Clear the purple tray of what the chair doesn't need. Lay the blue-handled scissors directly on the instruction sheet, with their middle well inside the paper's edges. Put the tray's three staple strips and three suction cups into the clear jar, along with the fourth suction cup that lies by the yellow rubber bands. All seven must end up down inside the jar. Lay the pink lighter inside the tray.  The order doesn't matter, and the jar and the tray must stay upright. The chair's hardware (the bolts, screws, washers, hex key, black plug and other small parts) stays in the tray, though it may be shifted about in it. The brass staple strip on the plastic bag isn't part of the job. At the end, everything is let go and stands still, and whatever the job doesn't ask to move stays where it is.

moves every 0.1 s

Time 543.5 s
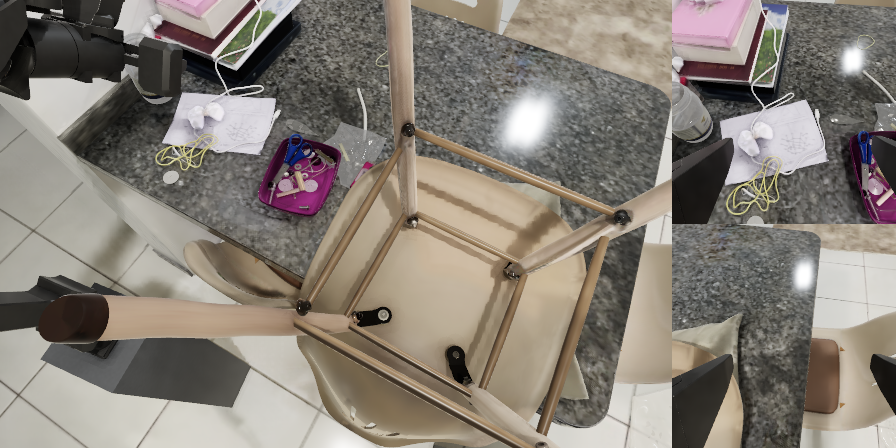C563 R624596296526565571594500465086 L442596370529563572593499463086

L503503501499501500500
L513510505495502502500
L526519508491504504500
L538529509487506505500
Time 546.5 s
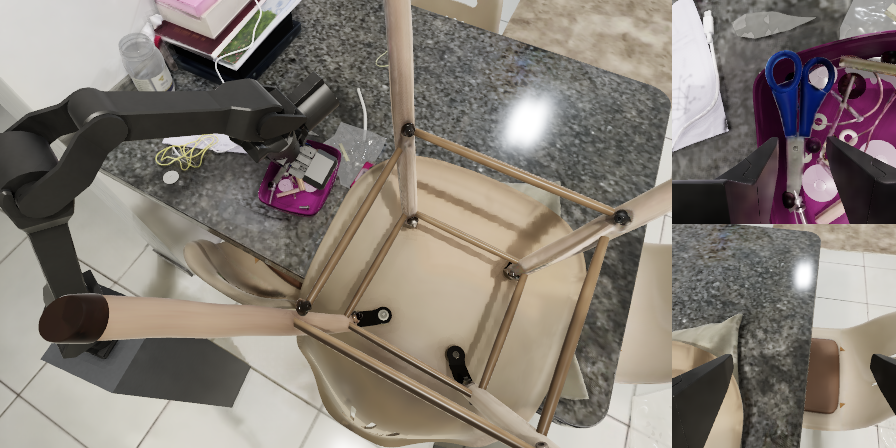C563 R624596296526565571594500465086 L483652367499589546587523457034

L500504502500500500507
L500504502
L500504501
L500504501
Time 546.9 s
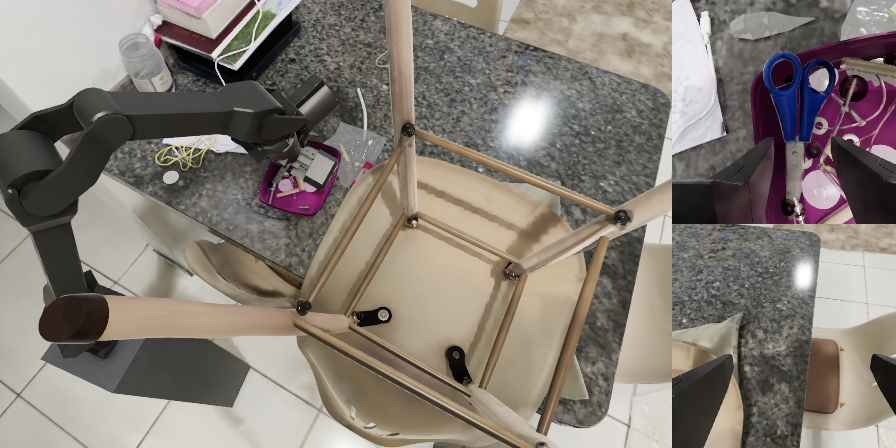C563 R624596296526565571594500465086 L483653368499589546587523457035

L499504502
L500505502
L500505502
L500505501
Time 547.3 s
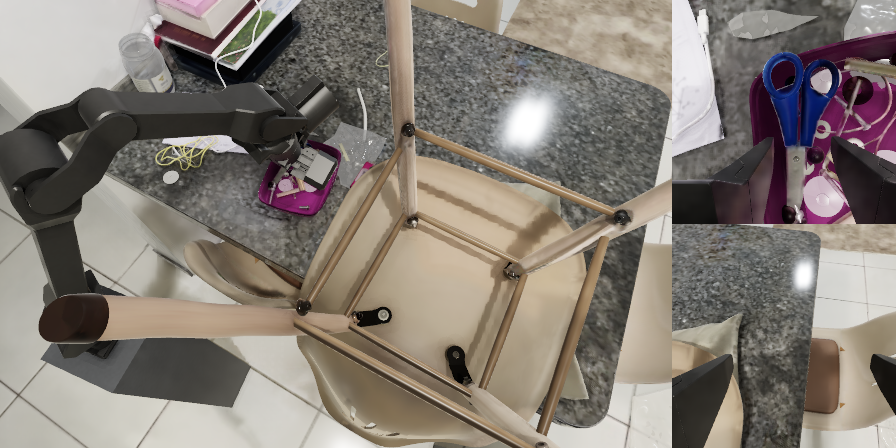C563 R624596296526565571594500465086 L483655369499589546587523457035

L499505502
L499505502
L499505502
L500505502
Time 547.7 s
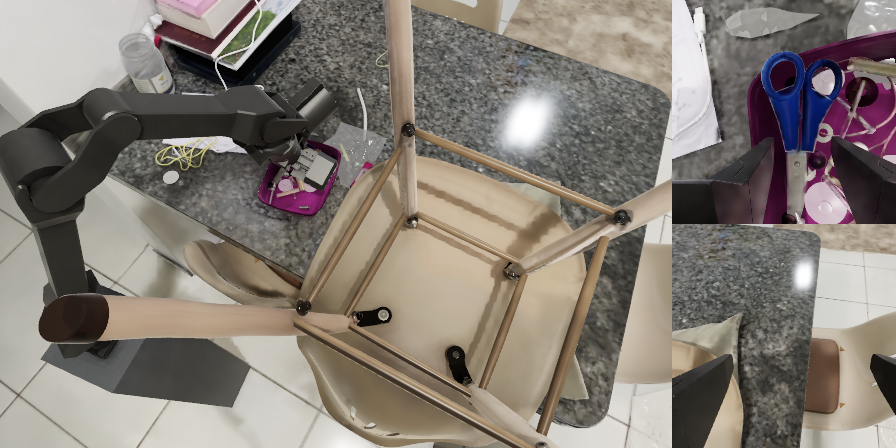C563 R624596296526565571594500465086 L483657370499589546587523457035

L500504502
L500504502
L500504502
L500505502
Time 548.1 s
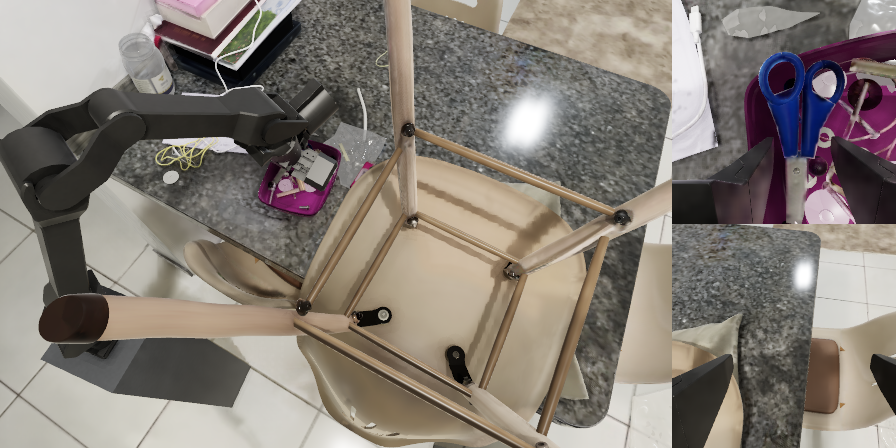C563 R624596296526565571594500465086 L483658370499589546587523457035

L500505502
L500504502
L499503501
L499502500
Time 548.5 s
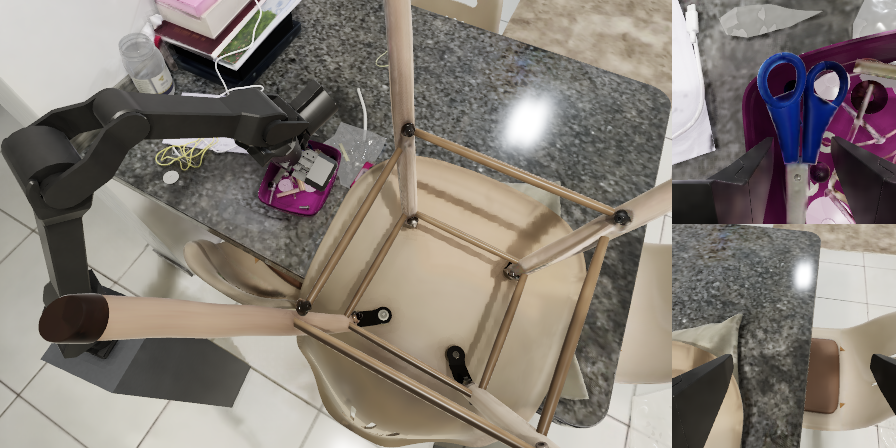C563 R624596296526565571594500465086 L483659371499589546587523457035

hold
hold
hold
L500500500500500500483
L499500500500500500483
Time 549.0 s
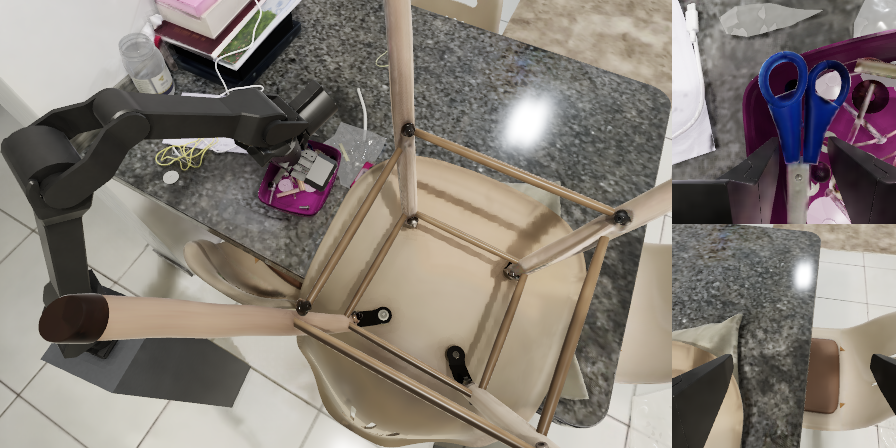C563 R624596296526565571594500465086 L483659371499589546587523457028

L500500499500500500491
L500501499500500500493
L500500500500500500493
L500500500500500500493
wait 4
L503491505
L505482509
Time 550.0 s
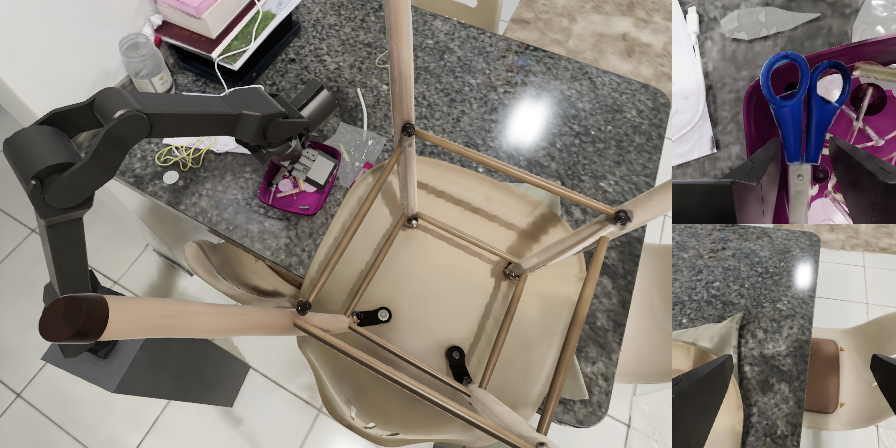C563 R624596296526565571594500465086 L483658372499589546587523457027

L505475510
L503475508
L500476508
L498476510
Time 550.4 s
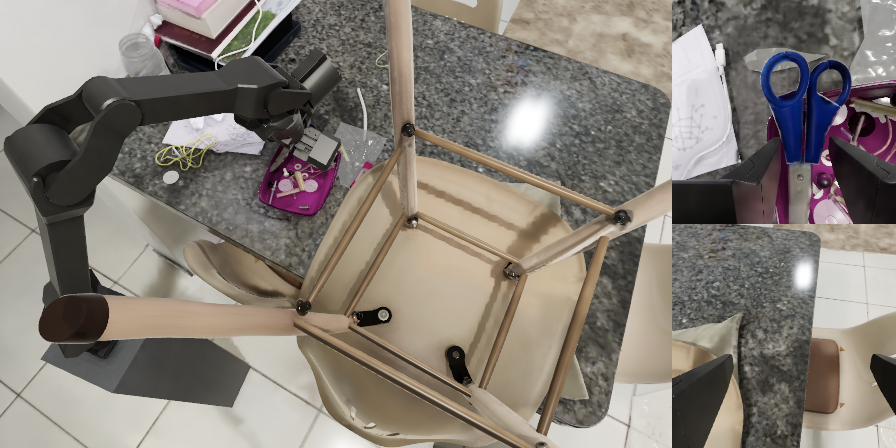C563 R624596296526565571594500465086 L484648376499589546587523457027

L496476512
L496476512
L497486507
L500496502
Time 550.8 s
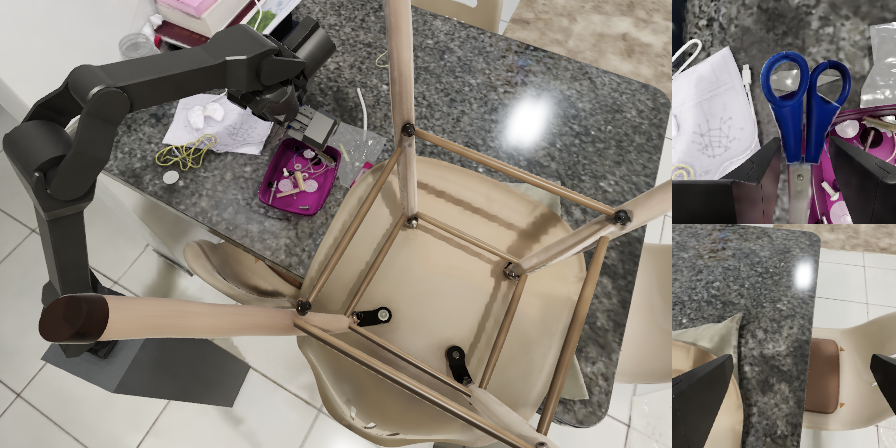C563 R624596296526565571594500465086 L483641379499589546587523457027

hold
hold
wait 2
L497502504499500500490
L489508514494501500490
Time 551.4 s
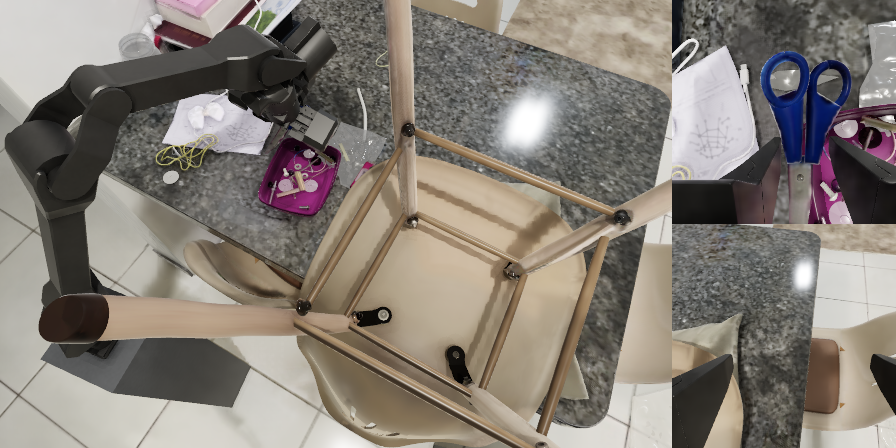C563 R624596296526565571594500465086 L483642380499590545587522456026

L477516526487501499490
L466523534482501497504
L459524536480501493500
L455523534481501490500
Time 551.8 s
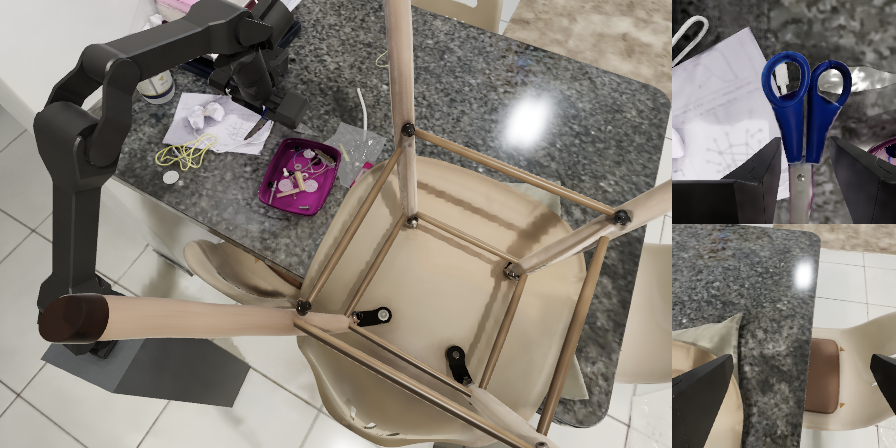C563 R624596296526565571594500465086 L469651394506598521588505452026

L455520529483500488500
L463515522487500489490
L477509513493500493490
L491504504497500497504
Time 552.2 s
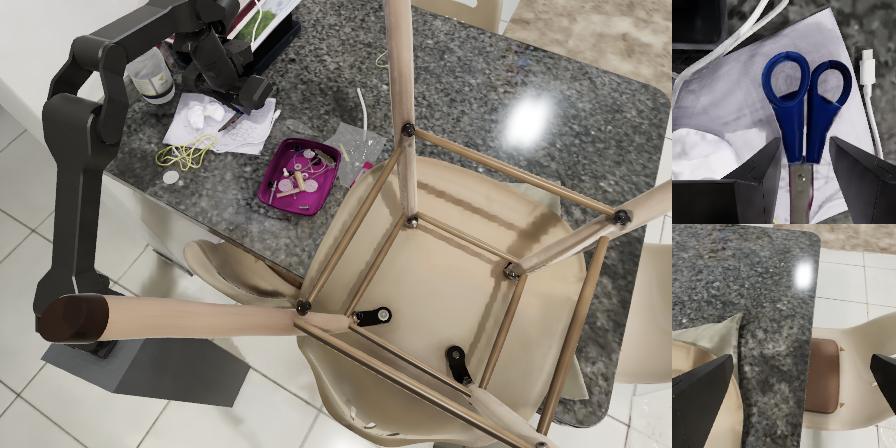C563 R624596296526565571594500465086 L456656401517598506588487454026

hold
hold
hold
L500501500500500500490
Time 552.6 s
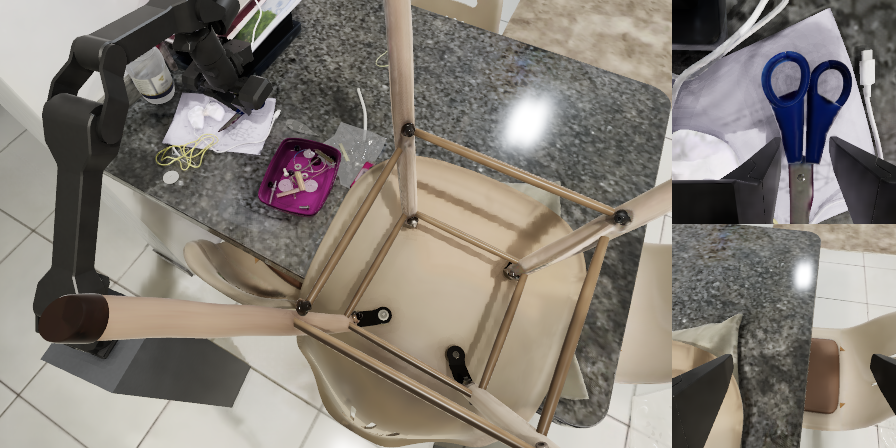C563 R624596296526565571594500465086 L456656401518598506587487453026

hold
L500502501500500500504
L500503501
L500504501
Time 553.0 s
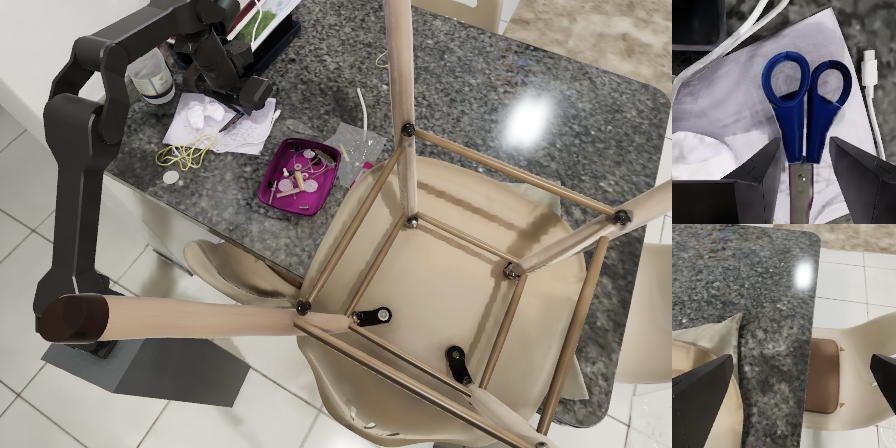C563 R624596296526565571594500465086 L456657401518598506587487453026

L500505501
L499505501500500500490
L499505501
L500505501500501499504
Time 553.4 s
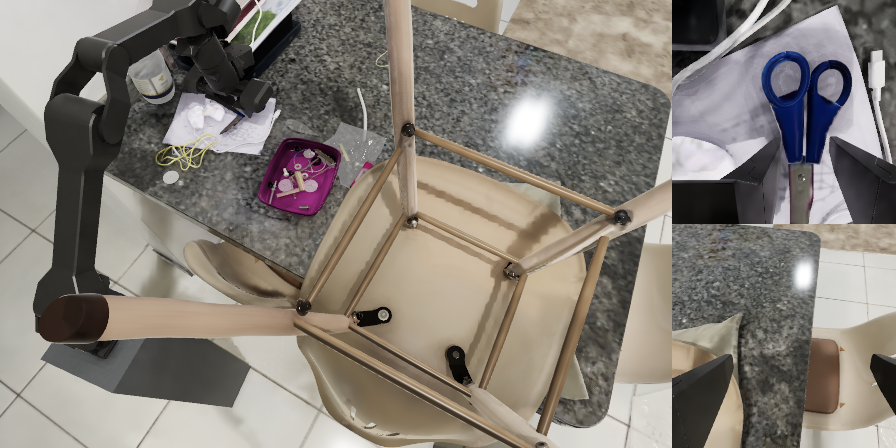C563 R624596296526565571594500465086 L456659402518598506588487453026

L500505501
L500505501
L500504500
L500504500
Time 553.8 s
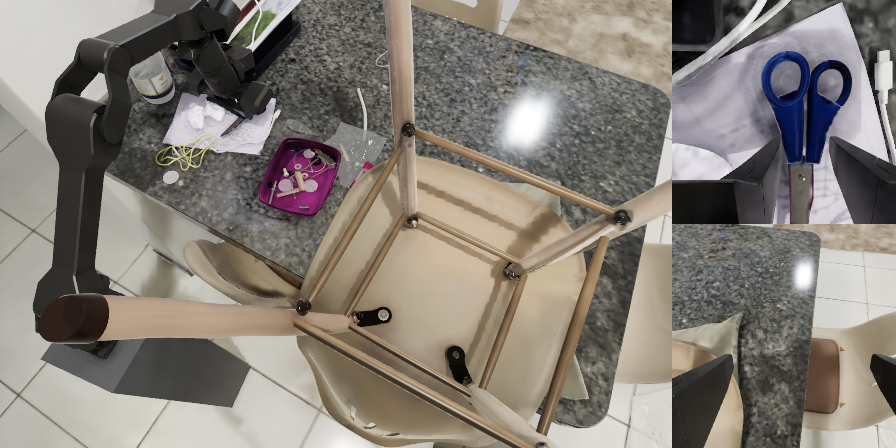C563 R624596296526565571594500465086 L456661402519598506587486453026

L500504501
L500504501500500500490
L500504501
L500502500500500500504
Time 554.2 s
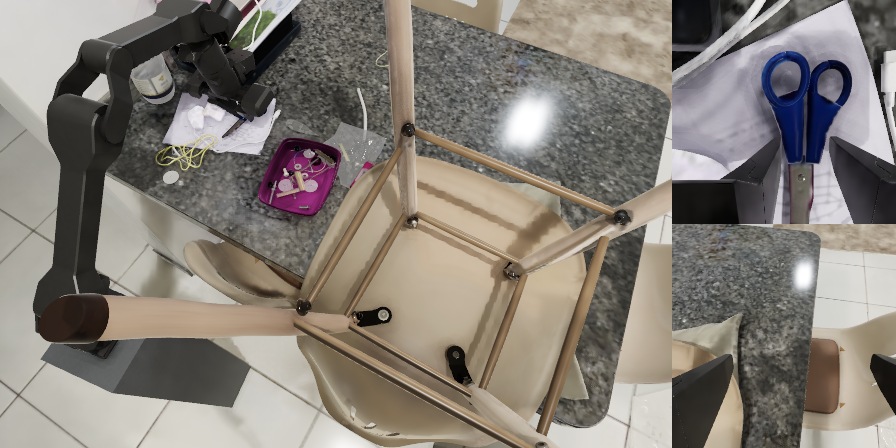C563 R624596296526565571594500465086 L456662402519598506587486453026

hold
hold
hold
L499500500500500500517
